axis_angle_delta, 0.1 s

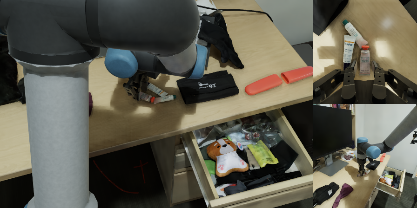R 509 -139 27, 0 0 -100, -69 72 0, 36. Camera -194 32 851, 60 -19 -78, -30 -95 0

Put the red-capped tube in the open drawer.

position: -0.1 0.0 -0.2; rotation: 0.32 0.54 -0.78 0.2
